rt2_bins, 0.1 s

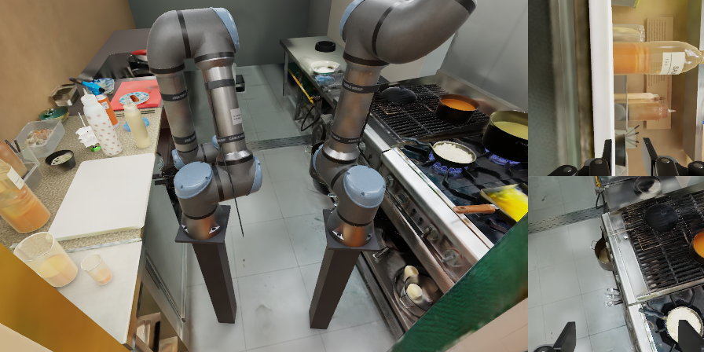R 378 -474 698, 48 2 -88, -1 -100 -3, 87. L 154 462 33, -26 97 0, 0 0 100, 30. Camera -564 3 728, 74 5 -67, 6 -100 -1

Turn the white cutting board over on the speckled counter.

0 128 128 128 128 128 128 0 129 126 130 128 128 128 163
